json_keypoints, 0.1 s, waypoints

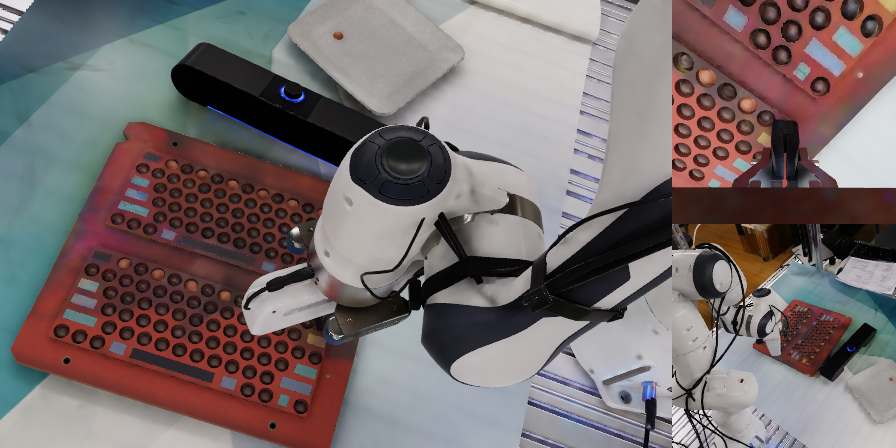R 362 135 36, 1 0 -100, -76 -65 -1, 0. Camera 385 415 733, 1 -50 -87, -93 -31 18
{"arm": {"points": [361.2, 134.0, 155.7, 370.0, 141.1, 35.8, 354.8, 128.1, 35.6]}}

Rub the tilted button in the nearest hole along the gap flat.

{"arm": {"points": [369.2, 141.0, 161.2, 377.2, 147.6, 41.2, 362.1, 134.6, 41.1]}}
